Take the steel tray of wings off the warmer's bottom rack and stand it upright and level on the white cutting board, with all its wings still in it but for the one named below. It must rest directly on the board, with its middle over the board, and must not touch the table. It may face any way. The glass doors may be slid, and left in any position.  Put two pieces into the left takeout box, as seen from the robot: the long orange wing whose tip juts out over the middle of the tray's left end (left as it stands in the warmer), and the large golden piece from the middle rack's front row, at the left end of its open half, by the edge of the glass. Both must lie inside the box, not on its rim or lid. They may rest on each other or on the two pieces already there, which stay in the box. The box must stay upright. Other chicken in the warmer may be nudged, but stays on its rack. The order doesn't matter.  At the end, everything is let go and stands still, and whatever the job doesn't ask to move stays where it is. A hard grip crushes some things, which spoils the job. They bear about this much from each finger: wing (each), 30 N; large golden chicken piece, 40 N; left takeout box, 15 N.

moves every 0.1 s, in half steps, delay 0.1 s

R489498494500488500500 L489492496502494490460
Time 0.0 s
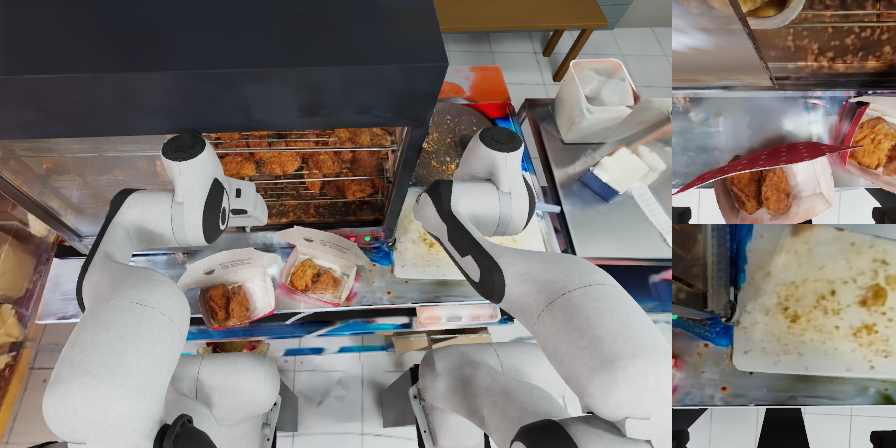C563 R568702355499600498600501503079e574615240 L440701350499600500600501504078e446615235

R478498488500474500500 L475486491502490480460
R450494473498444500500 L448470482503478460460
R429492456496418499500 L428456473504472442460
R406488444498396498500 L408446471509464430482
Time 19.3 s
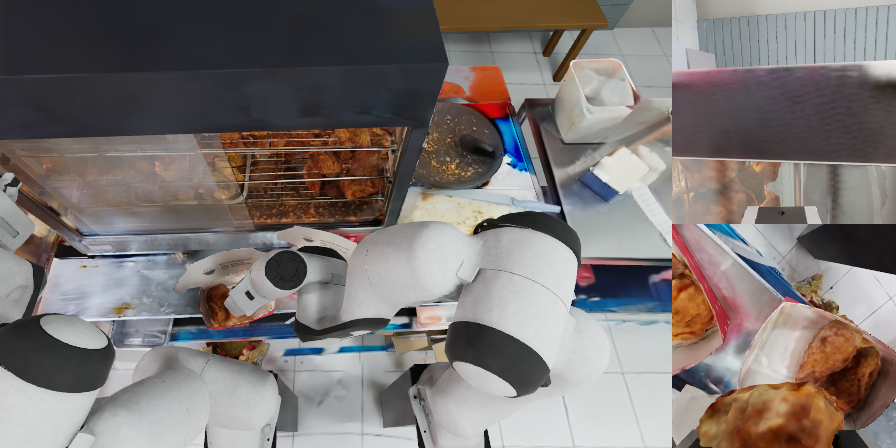C563 R458728329468591525429495429044e553612284 L339670364513514598502401514000e421614252

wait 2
R498504500500510500500 L501500506
R494510499500522498500 L502500513
R486522499500542498500 L501500516
R479532502498556498500 L499500516
R469542502496564497500 L497500514
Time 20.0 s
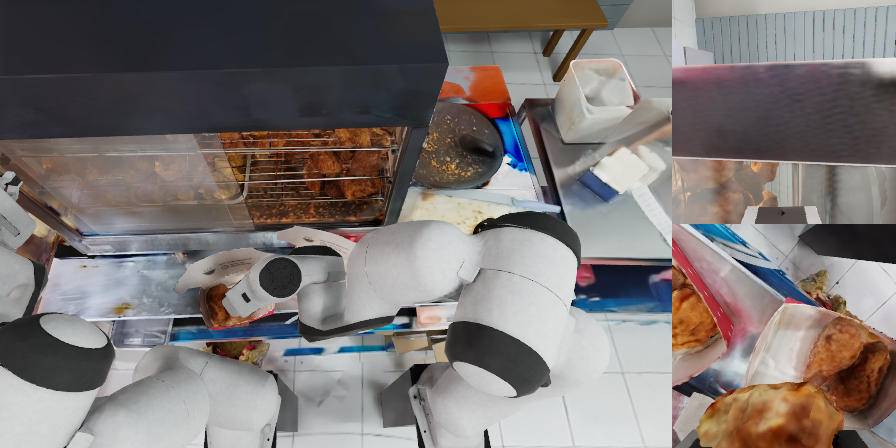C563 R458729329473591530421497439044e552612285 L340670365514513598501401513000e420614252

R465550502494568497500 L496500511
R463556503494568497500 L496502511
R463558503494568497500 L498502510
R465560504496562497500 L498502510
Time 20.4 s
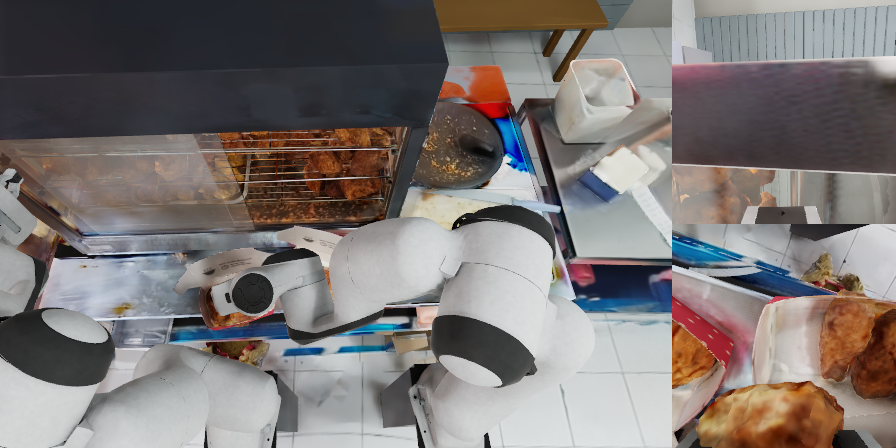C563 R455733329487592537405499469044e548614288 L339670367514513598501401513000e420614254

R467562504496556497500 L498502510
R471562505496548497500 L498502512
R475564506496540497500 L498502512
R480564509496530499500 L498502512
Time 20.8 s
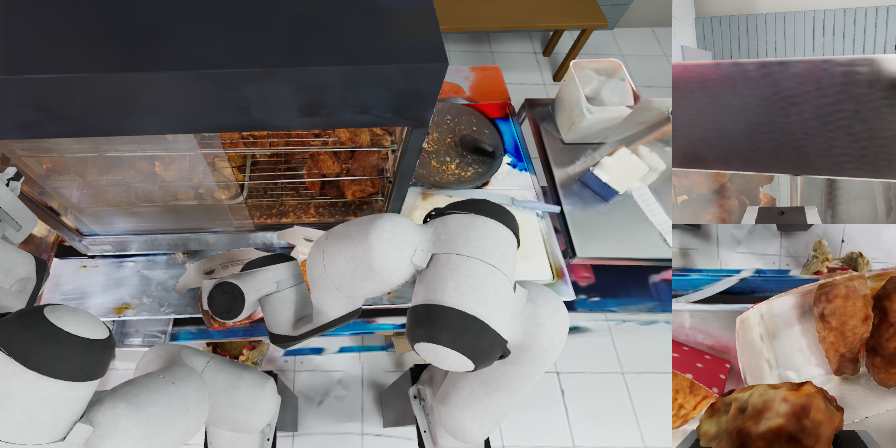C563 R452739329499592539400500497044e541617292 L339670368514513598500401513000e420613255

R484564507496522499500 L497502514
R488564508496512499500 L496502520
R491562506498506498500 L495502526
R491558506 L495502526497498506500
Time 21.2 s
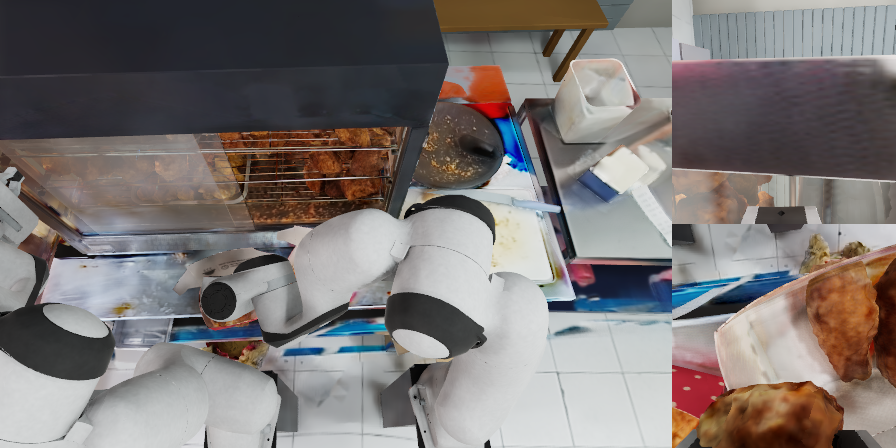C563 R451746330503592538400500508044e536621296 L340670368515512598500401512000e420613255

R491554504 L495502526495498505500
R492542501 L495502526495496507500
R490530498 L495502526495496507500
R490522498 L495502526495496507500
